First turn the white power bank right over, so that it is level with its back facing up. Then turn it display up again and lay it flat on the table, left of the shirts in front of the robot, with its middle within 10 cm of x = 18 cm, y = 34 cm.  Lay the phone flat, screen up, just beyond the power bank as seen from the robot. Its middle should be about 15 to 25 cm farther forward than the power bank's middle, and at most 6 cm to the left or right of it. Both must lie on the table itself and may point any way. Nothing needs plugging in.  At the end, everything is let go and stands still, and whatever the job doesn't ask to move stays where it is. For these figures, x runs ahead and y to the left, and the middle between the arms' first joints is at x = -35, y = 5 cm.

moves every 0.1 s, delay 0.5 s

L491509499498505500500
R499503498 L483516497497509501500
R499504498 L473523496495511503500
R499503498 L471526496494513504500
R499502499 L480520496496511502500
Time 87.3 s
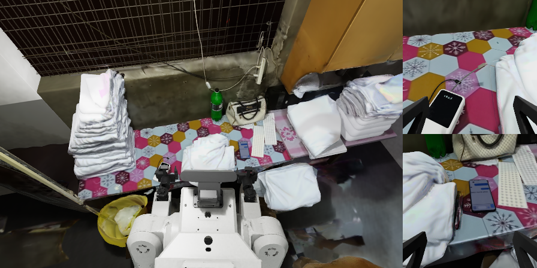C557 R569818390502536593600501498089e560806231 L447816392501534594600499500089e449806232

L479520496496509503500
L481521496496510502500
L484519496496510501500
L484514498497506502500
L489510499499504502500
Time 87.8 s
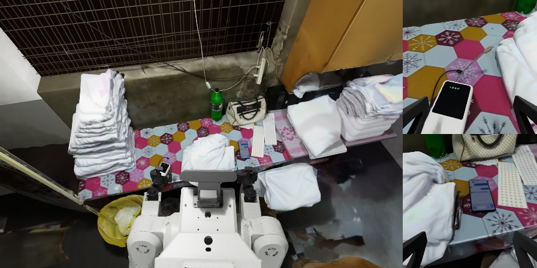C557 R569818390502536593600501498089e560806231 L436826391518542589598500480089e433805234

L495511499499503501500
L497511499499503500500
L497511499
L496507500500502500500
L497506500
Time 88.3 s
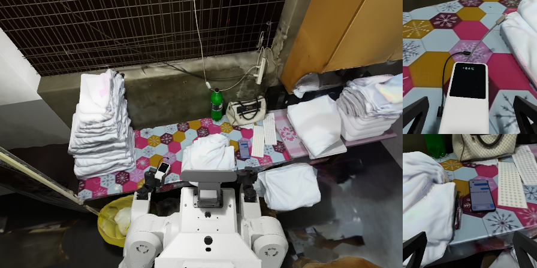C557 R569818390502536593600501498089e560806231 L429833389528547584595501468089e421803235

L497506500500502501500
L497506500
L497505500500502501500
L499502500
hold
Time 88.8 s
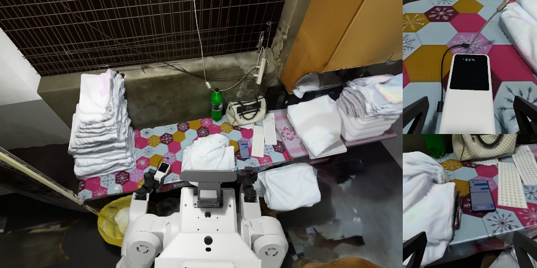C557 R569818390502536593600501498089e560806231 L428838389531548582594499465089e418802236

hold
hold
hold
hold
hold
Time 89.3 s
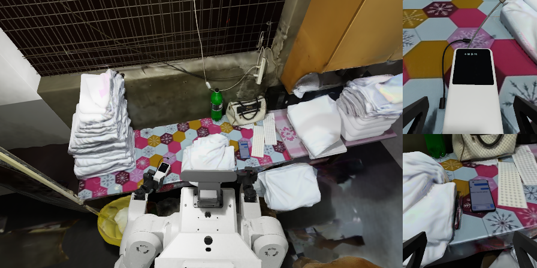C557 R569818390502536593600501498089e560806231 L427840389532548581593500463089e417802237

hold
L502505505
L504511509
L503508508
L500507507
L500510505
L501511505
L501507503
L500505503
L500506502
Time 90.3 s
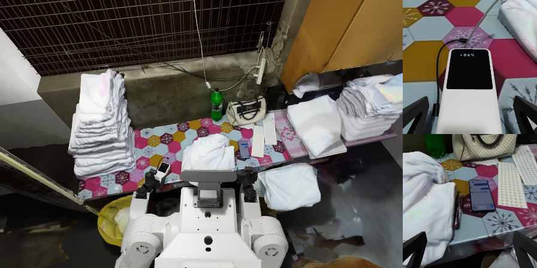C557 R569818390502536593600501498089e560806231 L428843392533548581593500462089e417803239

L500509501
L500509501
L500509502
L500505502500500500468
L500502501500500500468
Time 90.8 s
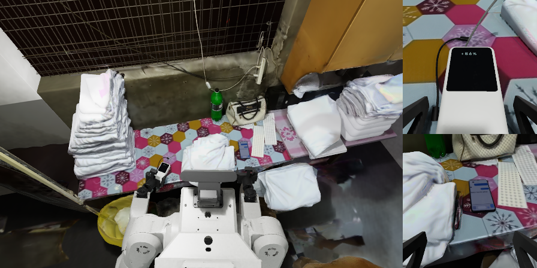C557 R569818390502536593600501498089e560806231 L429846393533548581593500462089e417804241

L500500500500500500482
L499500500500500500490
L499500500500500500490
L500500500500500500490
hold
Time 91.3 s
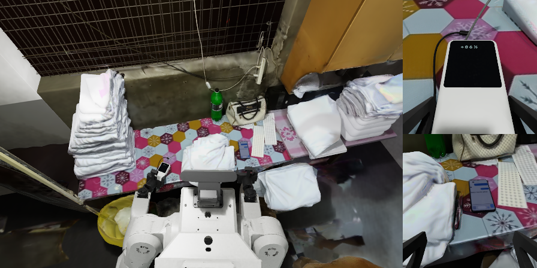C557 R569818390502536593600501498089e560806231 L429849393533548581592500462068e418804242

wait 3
L500484501501500499490
L501468501503500498490
L502458504510502495490
L507453508518504491490
L507458509520504490490
L507463507519504490490
L506467506519504490490
L505467508519504490490
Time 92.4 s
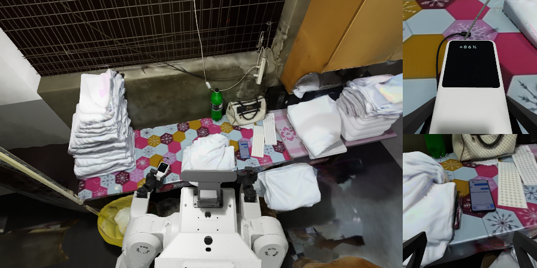C557 R569818390502536593600501498089e560806231 L428841393536542583592499461068e418804241

L504465509520503490490
L504465509520503490490
L504465508520503489490
L504466508520504490490
L503465508520503490490
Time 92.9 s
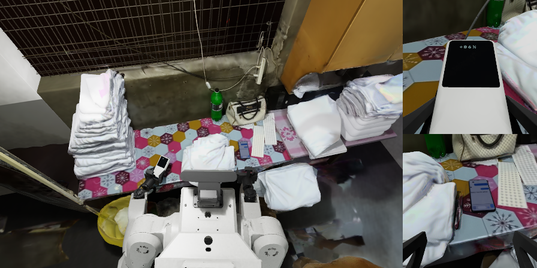C557 R569818390502536593600501498089e560806231 L431828395546512588589497454068e421805241

L502465509520503490490
L503465508520503489490
L503466508519503490490
L502476506519496503490
L500486504518488517490
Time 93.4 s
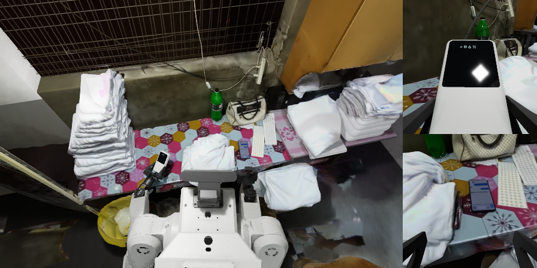C557 R569818390502536593600501498089e560806231 L434814398551474582584498446068e427809249

L499493501521481528490
L498492500525477532490
L498490505519482522490e525505510
L501491497522482523490e404472486
L503489498516490516490
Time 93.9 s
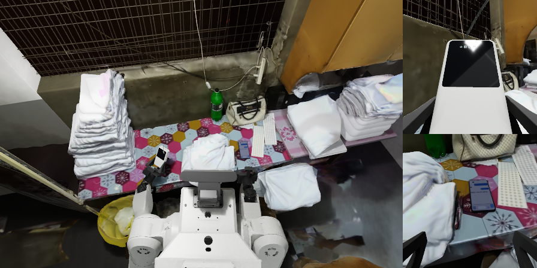C557 R569818390502536593600501498089e560806231 L436807400552456573585523453068e434812257

L497490493524483531490e427482487
L493490490534473546490e472493493
L500489488543467557490e496499497
L507487487551462567490
L510486486557457578490
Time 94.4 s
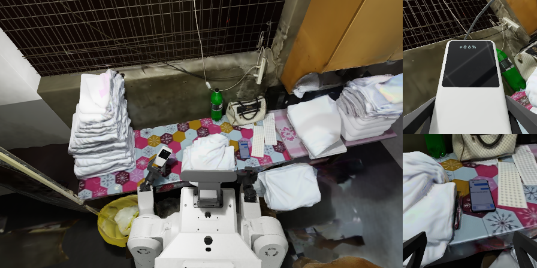C557 R569818390502536593600501498089e560806231 L437807403548456576581556481068e437813258

L510484485564452588490e491497498
L511481485571447599490e478494497
L515480481575445610490e471492496
L517477477579443620490e467491496
L519475475580444622490e467490496
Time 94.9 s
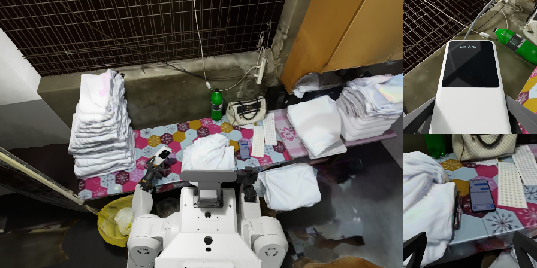C557 R569818390502536593600501498089e560806231 L432809405544460580556582510068e429811257

L523475473577446622490e468490496
L526475473571453613490e469490497
L526475473566458604490e470490497
L525477475556468588490e476492498
L523478477547477571490e482494498
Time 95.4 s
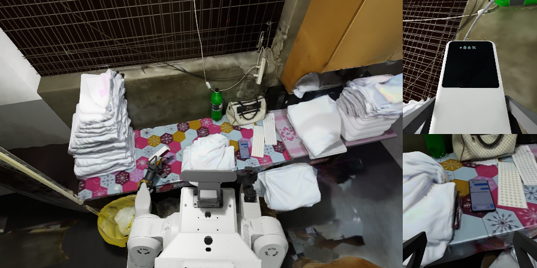C557 R569818390502536593600501498089e560806231 L429811407537461584500591542068e427811256

L520480480537485552490e487495499
L515482485526492532490e492497499
L508486492513498513490
L500489498504499501490
L498490500
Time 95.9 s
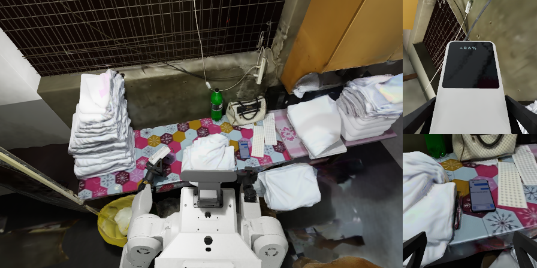C557 R569818390502536593600501498089e560806231 L431809405542457580427536558068e420809256

L498490500
L499490500
L498490500503499499490
L498492500
L498496500
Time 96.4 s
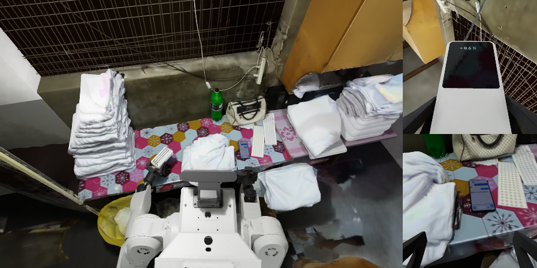C557 R569818390502536593600501498089e560806231 L436807401550455574418501557068e418808255

L499498501
L500498500
hold
hold
hold
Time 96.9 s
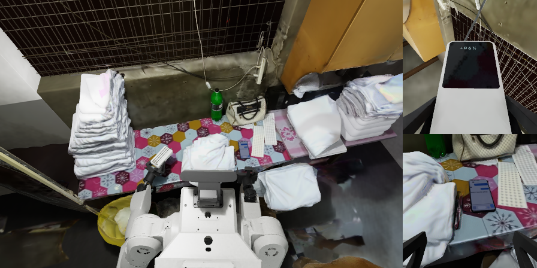C557 R569818390502536593600501498089e560806231 L435805401549453573418501557068e418808255

hold
L500500500493507490490
L500500500487513481490
L501501500481520473490e462484502
L501502499477524468490e459482503
L501503498472530461490e462483503
L499501498470532456490e473487502
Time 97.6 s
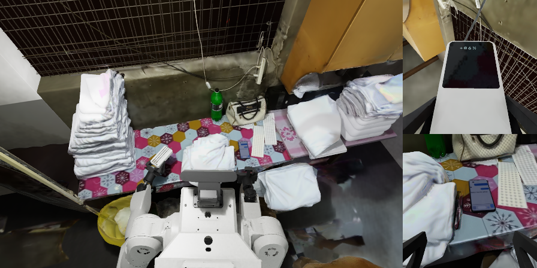C557 R569818390502536593600501498089e560806231 L435804401548452573419508558068e416807256

L501500497470533455490
L504500495471534454490
L504499496470534453490
L503498496470534452490
L502496495471534451490
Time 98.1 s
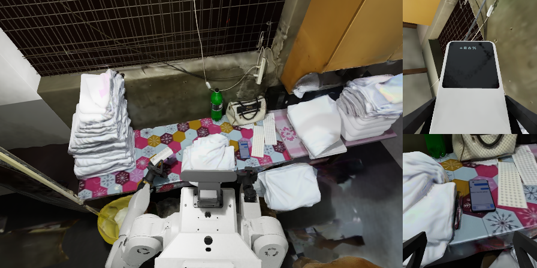C557 R569818390502536593600501498089e560806231 L434805402547453575466569565068e405803256

L502494495470535449490
L502493495468537445490e440462521
L501492495465541440490e431453528
L499490495464543437490e463476513
L496489494462543433490e460472517
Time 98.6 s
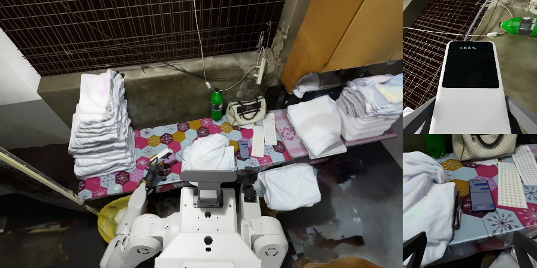C557 R569818390502536593600501498089e560806231 L435806402548455575551584518068e398799258

L500497491462535442490e466474506
L505505488462529453490e469475498
L505511487462522464490e471474492
L504516488462516474490e471473490
L507523487463512484490e471472490
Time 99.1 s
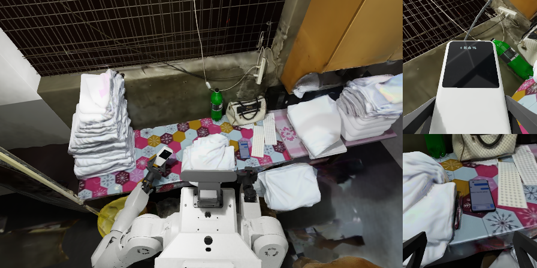C557 R569818390502536593600501498089e560806231 L435808404548460578580555479068e389794260

L510527487467508494490e473473492
L509525490476504504490
L505520495484501508490
L502517500486500508490
L503517500485500508490
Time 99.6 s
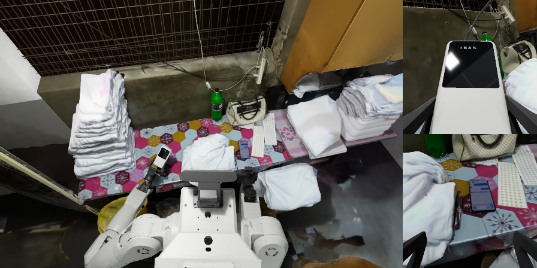C557 R569818390502536593600501498089e560806231 L436817403552485584586512449068e382787260

L503518501485500508490
L503517502486500508490
L503520503487501508490
L502519504489500507490
L500512506494500504490e504506508
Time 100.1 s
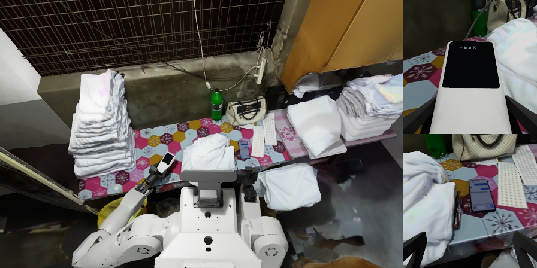C557 R569818390502536593600501498089e560806231 L439831400553524581584502445068e375780261

L498509506499500502490
L498510505
L501512502501500500490
L501509502
L500505504
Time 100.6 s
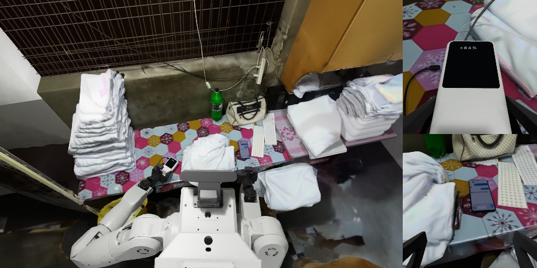C557 R569818390502536593600501498089e560806231 L440842400549548573583499444068e373780265

L499503505503500501490
L500504504
L500504503502500500490
L500506502
L499505501
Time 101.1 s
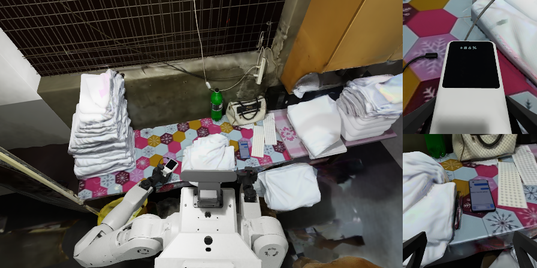C557 R569818390502536593600501498089e560806231 L440848400548550572583499445068e375782266

L499504500
L499504499
L499503499
L499502499
L499502499
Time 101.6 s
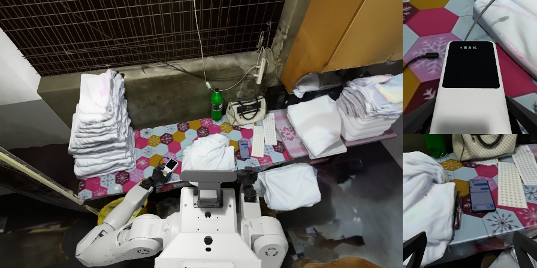C557 R569818390502536593600501498089e560806231 L441849401548549572583499445068e376783267

hold
hold
hold
L501500500500500500523
L500500500500500500523
